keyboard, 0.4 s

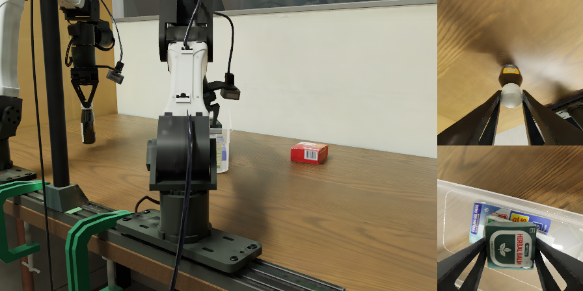R -27 193 1078, 24 94 23, 24 17 -96, 65. L -344 143 1128, 0 100 -2, 26 -2 -97, 30. Camera 271, 0 22 97, 100 0 0

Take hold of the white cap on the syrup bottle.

R> r18 w1 i1 z11 L> a2 f26 s5 k1 q10 j1 x13
